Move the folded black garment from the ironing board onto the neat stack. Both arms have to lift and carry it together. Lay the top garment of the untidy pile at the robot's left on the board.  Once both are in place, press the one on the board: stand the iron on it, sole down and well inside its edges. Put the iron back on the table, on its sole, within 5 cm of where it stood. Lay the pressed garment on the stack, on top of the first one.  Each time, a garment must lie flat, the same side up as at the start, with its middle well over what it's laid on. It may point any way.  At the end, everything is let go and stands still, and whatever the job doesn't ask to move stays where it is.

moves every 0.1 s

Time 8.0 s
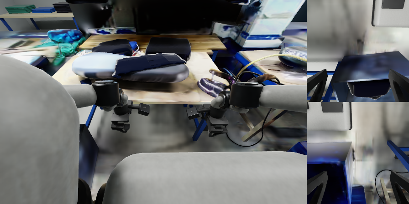C547 R554616317500600495500505600089e609527268 L463614322499600502501502400090e409527267

R500498501500497500500 L499498500500502500500 B500500498
R498495504502494500500 L497496501501505501500
R498490507503489498500 L493492501502511502500
R500486510504486497500e495480498 L492487502502515503500
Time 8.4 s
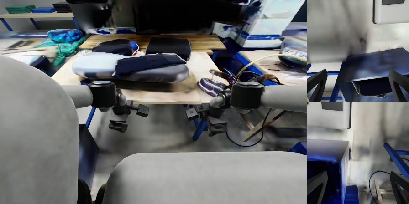C547 R553614318501600497489503599089e609525267 L461612322498600504490504401090e409524265

R500483512504483497493e494476496 L490484502503516503493e503473484
R499480517505482497493 L489484503503517503493e504472483
R496479517506480498493 L486482507505517504493
R497482513504481498500 L486481509505517505500
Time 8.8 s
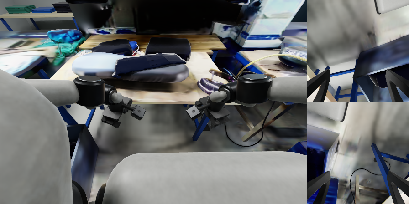C547 R552609322504600503466498594081e607518265 L459607323496600509468507406081e409515258

R500484511504482497494 L487485501502517504495
R502483513505482496500e495484494 L488485501503517504500
R500482512504482497494e494483495 L485485502503517504494
R499480516505482497500 L486485502503517504500
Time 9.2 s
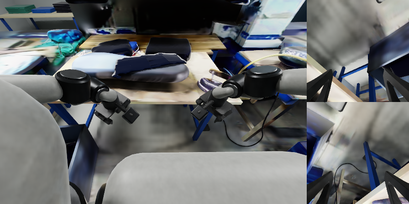C547 R554604325506600507444498583073e606513263 L456601322495599514444509417074e410510251

R495479516506480497495 L486485503503517504494e505486484
R497482514505481497500 L486483505504517504500e506487485
R498482513505482497494 L488481507505517504495
R499482514505482497500 L490481507505518503500
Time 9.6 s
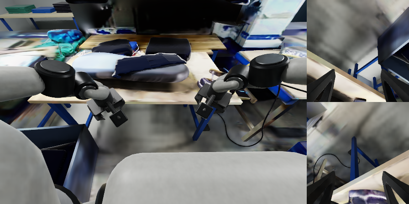C547 R551598330506599515423495563066e606510262 L451596322494598518425508434066e411506245

R499481514505481497494 L489483505504518503495
R500481515505482497500 L487483505504517504500
R498481514506482498495 L489483505504517503494
R496482514506481498500 L489484504504517503500
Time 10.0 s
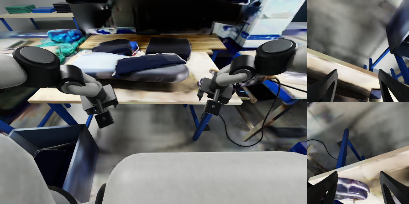C547 R552591334505597522407496538058e605509261 L447590323496597525409507460058e412504240

R496482514505481498494 L487483504504517503495
R497481515505481498500 L488483504504517503500
R494481513505481499494 L488483505504517504494
R493482513505481499500 L489484503504517504500
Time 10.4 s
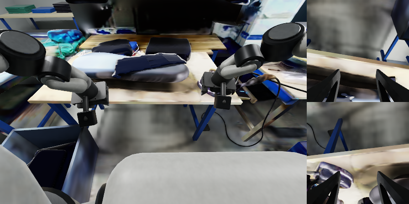C547 R552585339501596528401498512050e605507262 L443584324499595530401504485051e412503238

R494483513505481498495 L490484503503517503495
R494483512504482498500 L489484503503516503500
R494487508503487499500 L492488503503511502500
R495490507503491500500 L494492502502507501500
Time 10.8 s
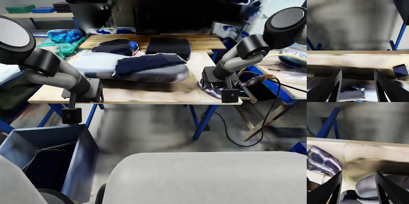C547 R551580343498595532400500492047e604507264 L441580325503594534400501504047e413502236

R495494503502495500500 L496495501501503501500
R496496503 L497496502
R495497501 L498497501
R496497501 L498498501
R496497502 L498498501
R497497502 L498498501
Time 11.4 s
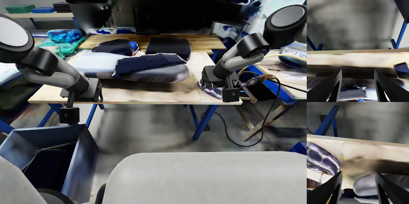C547 R551580343497595532401500490047e604507265 L440579325503594534400501506047e413502236

R497497501 L498498501
R498498501 L498498501
R499499501
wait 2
B505499502
B510497503
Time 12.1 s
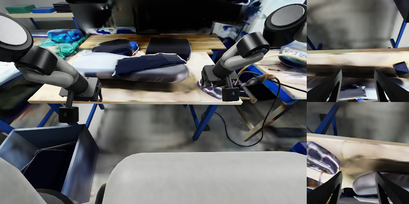C547 R551579344497594533401501489047e604507265 L440578325502594534400500506047e413502237

B514496504
B517495504
B518495505
B518495505
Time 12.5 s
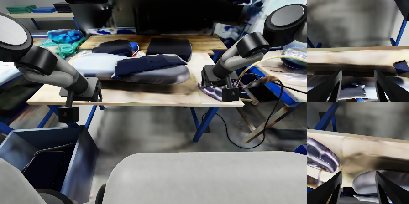C547 R557582345497594533401500490047e610510266 L446581328502594534400500506047e419504239

B518494505
B518494505
B518494505
B518494505
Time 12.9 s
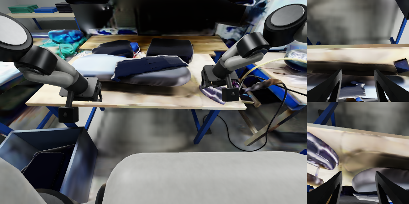C547 R561582342497594533401500489047e614510264 L450581324502594534400500506047e423504235

B519495506
B519495506
B519495505
B518494505
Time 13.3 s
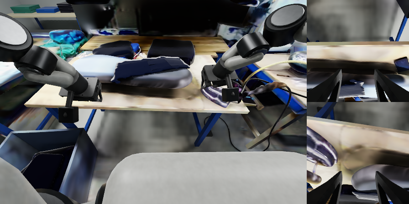C547 R557580345497594533401500490047e609508266 L445579328502594534400500507047e418503239

B518494505
B518494505
B518494505
B518495505
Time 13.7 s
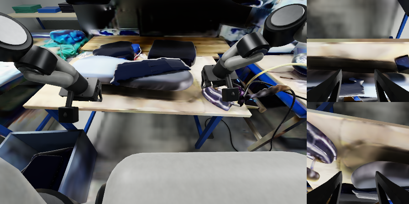C547 R557582344497594533401500489047e610510265 L446581325502594534400500506047e419504236

B518495506
B518495506
B518494505
B518494505
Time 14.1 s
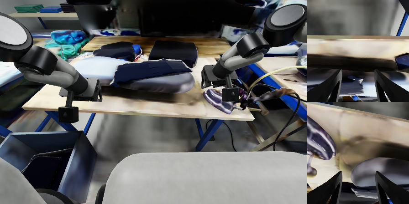C547 R551579346496594533401500488047e606507268 L441578326502594534400500505047e415501237

B518494505
B518494506
B518494506
B518494505
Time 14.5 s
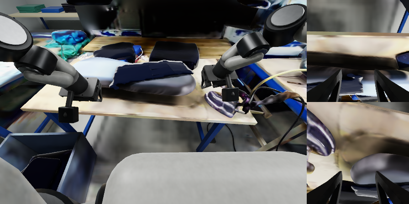C547 R558578344497594533400500490047e611506264 L447577326503594534400500507047e419501238

B518495505
B518495505
B518495505
B518494506
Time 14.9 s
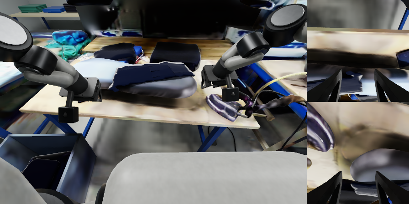C547 R554574345497594533401500490047e607502266 L443573328502594534400500507047e415496239

B519494505
B519494505
B519494505
B518494506
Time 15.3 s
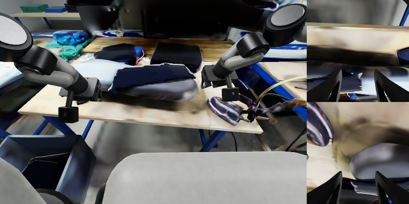C548 R557579344497594533401500490047e609507264 L445578326502594534400500507047e418502237

B518494506
B518495506
B518495505
B518495505
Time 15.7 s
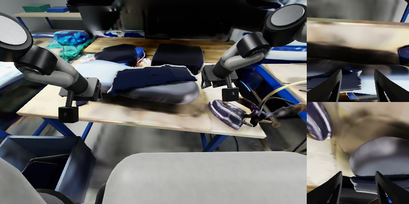C547 R555576346497594533400500490047e607504267 L444576329503594534400500507047e416499240

B518494505
B518494505
B518494505
B518494505
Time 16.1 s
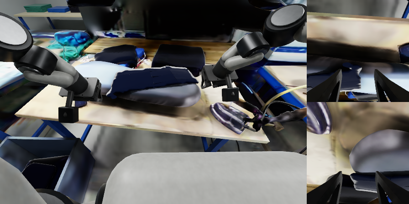C547 R555580343497594533401500489047e609508265 L444580325502594534400500506047e418503235

B518495505
B518495506
B518495506
B518494505
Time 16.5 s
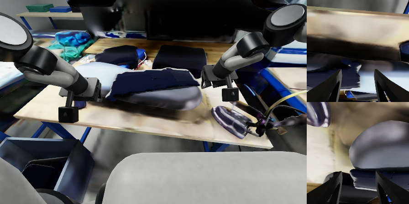C547 R552577344497594533401500489047e606505266 L441576326502594534400500506047e415499237

B518494505
B518494505
B518494505
B518494505
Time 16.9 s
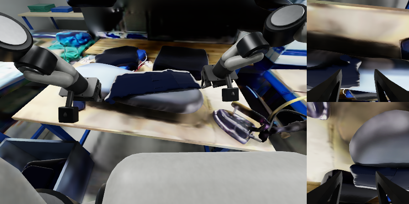C547 R556580345496594533401500488047e610508267 L445579326502594534400500505047e419502236

B518494506
B518494506
B518495505
B518495505
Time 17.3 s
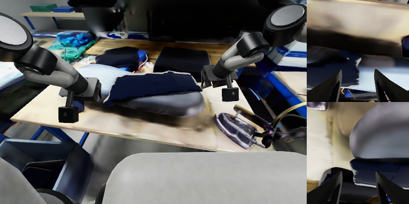C547 R553578349497594533401500490047e606506270 L442578332502594534400500506047e415501243

B518495505
B518494505
B518494506
B518494506
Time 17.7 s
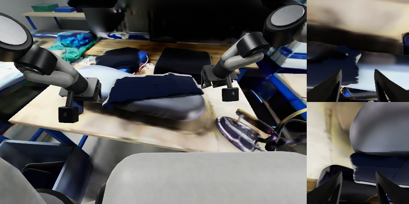C547 R553579348496594533401500488047e607507269 L442578328502594534400500505047e416501239

B518494505
B518494505
B518494505
B518495505
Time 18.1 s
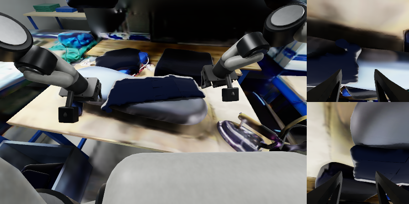C547 R555579347497594533401500489047e609507268 L444578328502594534400500505047e418502239

B518495505
B518495506
B518494506
B518494505
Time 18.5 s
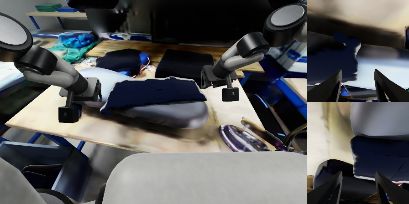C548 R555580344497594533401500489047e608508265 L444579325502594534400500506047e417503236

B518494505
B518494505
B518494506
B518494506
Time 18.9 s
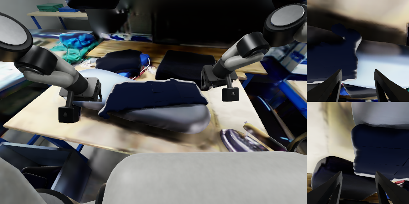C547 R554578346497594533401500489047e607506268 L443577327502594534400500505047e416501238

B518495505
B518495505
B518495505
B518494505
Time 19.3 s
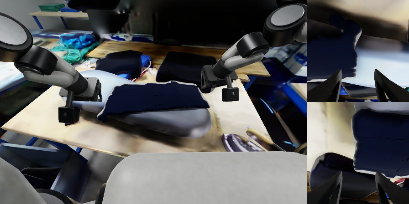C547 R557578344496594533401500488047e611506266 L446577325502594534400500505047e420500235

B518494506
B518494506
B518494505
B518494505
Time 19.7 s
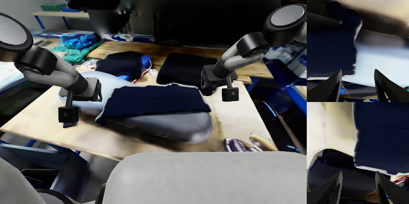C547 R557577346497594533401500489047e610505267 L446576328502594534400500506047e419500239

B513496504
B508497502
hold
hold
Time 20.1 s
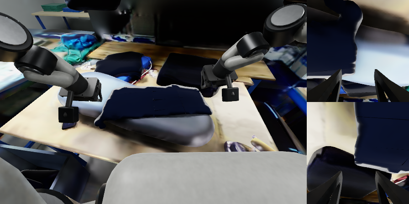C548 R554584340497594533401500490047e606512260 L443584322502594534400500507047e415507233

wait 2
R501501500 L500502500
R500503499 L501504500
R501504499 L500505499
R500505498 L500506500
R500505498 L500506499
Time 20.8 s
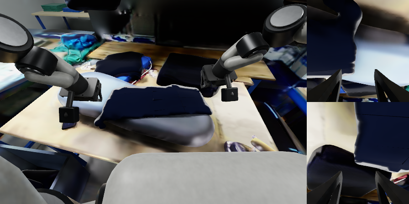C548 R554585340497594534401501490047e606513260 L442584322502594535400500506047e415507233

R500506497 L500506499499501500500
R501506497 L500506499
R501507497 L501507499
R501507497 L502507499
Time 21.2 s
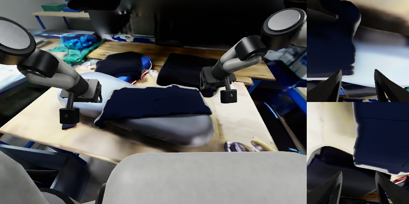C548 R553586340497594534401501489047e607513261 L442586322502594535400499506047e415507234

R501505497 L502505499
R501505497499501500500 L502506499
R502506497 L501506500
R503508496 L502507499
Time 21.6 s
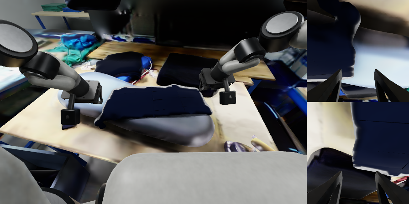C548 R553588339497594534401500490047e607513261 L442587322502594535400499506047e415508234

R503508496 L502507499
R502505497 L501506499
R502504498 L502506499499502499500
R502506498 L502506500
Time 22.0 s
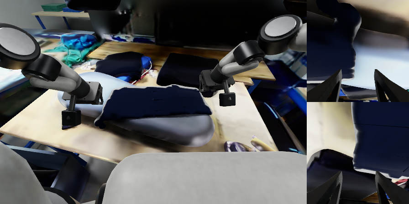C548 R553589339497594534401501490047e607514261 L442588322502594534400500507047e415508235

R502507497 L502507499
R502507496 L501507499
R502505497 L501506499
R502505497 L502506499
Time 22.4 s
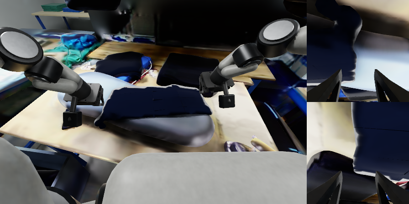C548 R553590339497594534401501490047e607514261 L442590322503594534400500508047e415508235

R502506497499501501500 L502506499
R502507497 L502507499
R503507497 L502507499
R502505497 L502506499
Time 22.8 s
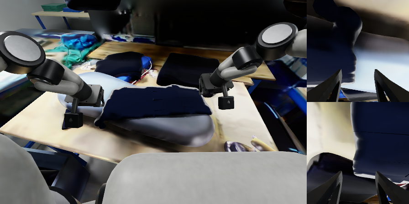C548 R553592338497594534400500490047e607515261 L442591323502594534400500508047e414508236

R502505497 L502506499
R502506497 L502506499
R502508497 L502507499
R502507497 L501507499
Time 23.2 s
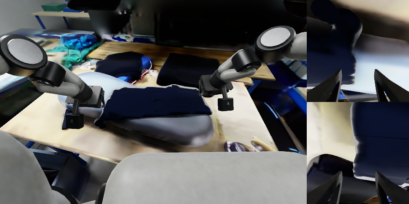C548 R554594338497594534400500491047e608515261 L442593323502594534400500508047e414509236

R502505497 L502506499
R501505497 L502506499
R502506498 L502507499
R502507498 L502508498
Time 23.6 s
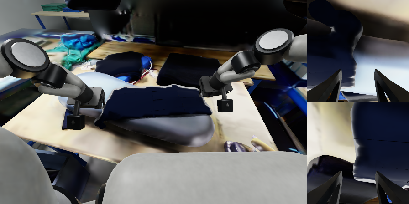C548 R554595338497594534400500490047e608516261 L442594323502594534400500508047e414509237

R501507498 L502508498
R501506498 L502505499
R501506498 L502505499
R501506498 L502507499
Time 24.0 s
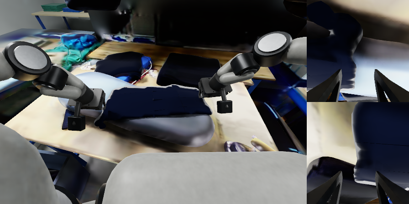C548 R554597338497594534400500491047e608516261 L442596323502594534400500508047e414509237

R500507498 L502508499
R500508498 L502508499
R501506498 L502505499
R500506498 L501506498
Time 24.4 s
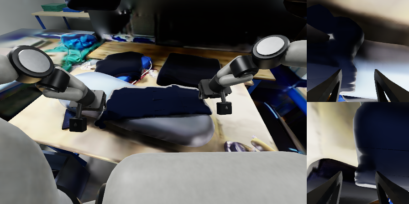C548 R555598338497594534400500491047e608517261 L443597323503594534400500508047e414510238

R500506498 L501507499
R500507498 L501508499
R500507498 L501508499
R499505498 L501506499
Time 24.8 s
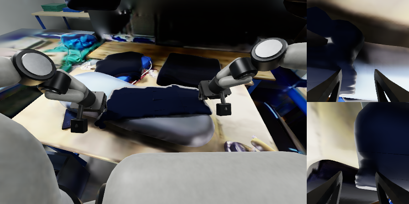C548 R555600337497594534400500491047e608518262 L443599323503594534400500508047e414510239

R499506498 L501506498
R499507498 L501507498
R499508498 L501508498
R499507498 L501508499
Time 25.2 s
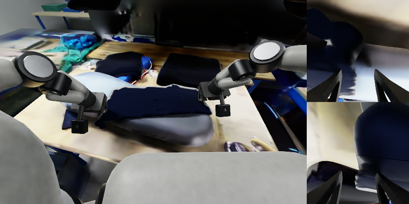C548 R555601337497594534400500491047e608518262 L443600323503594534400500508047e414510239

R500500500 L500500500500500500500
R500500500500500500500 L500500500
hold
hold
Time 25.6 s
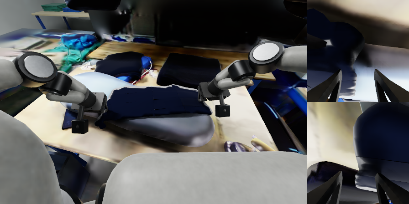C548 R555602338497594534400500491047e608518262 L443600323503594535400500508047e414511239

L500501499500500500460
L500501499500500500460
L499502499500500500468
L498503499499500500488
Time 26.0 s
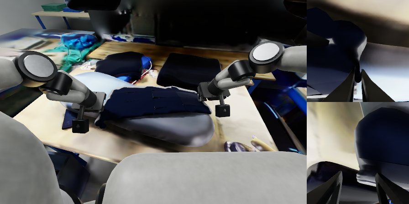C548 R555602338497594534400500491047e608518262 L443599323503594535400501508009e414510239

L498503499499500500492
L498502499499500500492
L499501499500500501492
hold
